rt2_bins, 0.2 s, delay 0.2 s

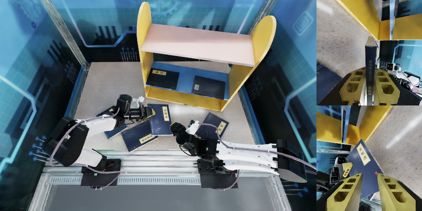R 178 -80 115, 76 41 -50, -29 -48 -83, 28. L 258 34 116, 21 -89 -41, -1 -42 91, 10. Camera -113 1 849, 50 0 -86, 0 -100 -1

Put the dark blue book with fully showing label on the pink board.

0 133 141 139 147 110 110 132 123 142 137 130 107 157 255
